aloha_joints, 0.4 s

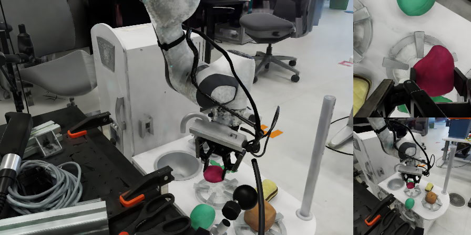R joints 4 70 -2 -86 6 148 -31, 606 29 87, -14 2 -99, -48 87 9, 52. Camera 125 -512 663, 48 73 -49, 84 -54 0
[0.075, 1.220, -0.036, -1.501, 0.111, 2.589, -0.549, 0.59]

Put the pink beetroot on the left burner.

[0.054, 1.332, -0.025, -1.359, 0.122, 2.556, -0.551, 0.14]
